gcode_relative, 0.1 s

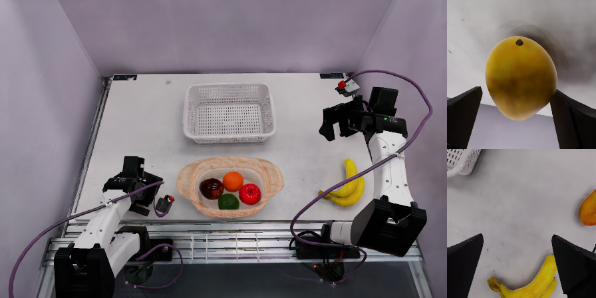R 340 -326 218, 69 32 -65, 42 -91 -1, 83. L 200 341 42, 31 5 -95, -89 37 -27, 84. Camera -172 19 959, 50 1 -86, -1 -100 -2

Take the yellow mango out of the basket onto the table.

T1 G91 G1 X0.0 Y0.0 Z0.0 A0.0 B0.0 C0.0 S84.0
T2 G91 G1 X0.0 Y0.0 Z0.0 A0.0 B0.0 C0.0 S83.6
